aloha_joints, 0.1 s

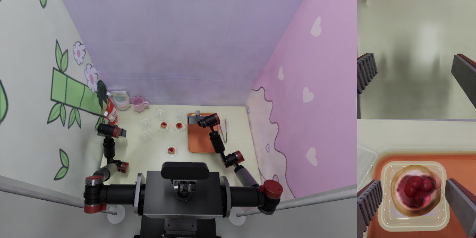R joints 148 -105 -112 -75 -4 101 24, 540 -105 58, 58 2 -81, 3 -100 0, 60. L joints -116 -90 102 -132 -2 140 -13, 398 409 60, 31 1 -95, -1 -100 -1, 70. Camera -119 31 1220, 49 -1 -87, 1 -100 2
[-2.031, -1.575, 1.783, -2.300, -0.029, 2.443, -0.220, 1.00, 2.582, -1.824, -1.946, -1.313, -0.061, 1.761, 0.412, 0.86]

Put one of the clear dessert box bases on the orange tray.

[-2.031, -1.575, 1.783, -2.300, -0.029, 2.443, -0.220, 1.00, 2.529, -1.805, -1.962, -1.297, -0.055, 1.696, 0.420, 0.81]
